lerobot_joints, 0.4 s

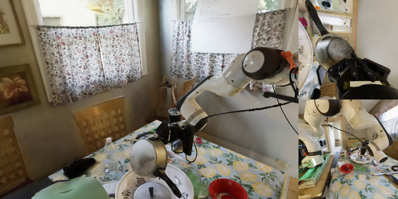R joints -39 55 23 -97 67 81 -53, 587 85 287, 1 97 25, 0 -25 97, 8. Camera 160 553 707, 63 -69 -36, -75 -66 -6
{"j1.pos": -39.2, "j2.pos": 54.8, "j3.pos": 23.3, "j4.pos": -97.0, "j5.pos": 67.3, "j6.pos": 80.7, "j7.pos": -53.1, "grip.pos": 9}

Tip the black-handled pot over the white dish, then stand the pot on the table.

{"j1.pos": -33.1, "j2.pos": 35.3, "j3.pos": 20.0, "j4.pos": -108.9, "j5.pos": 61.9, "j6.pos": 97.8, "j7.pos": -49.5, "grip.pos": 0}
